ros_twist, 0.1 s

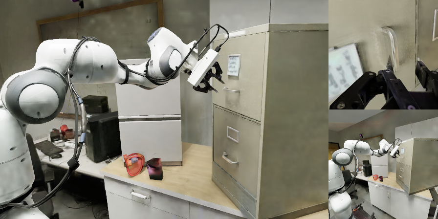R 693 -256 556, 71 -40 -58, -35 52 -78, 40. Camera -173 -556 680, 81 54 -23, 54 -84 -5

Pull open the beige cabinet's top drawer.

twist: {linear: {x: 0.054, y: -0.049, z: -0.041}, angular: {x: -0.09, y: 0.02, z: 0.09}}
gripper: {position: 0.028}
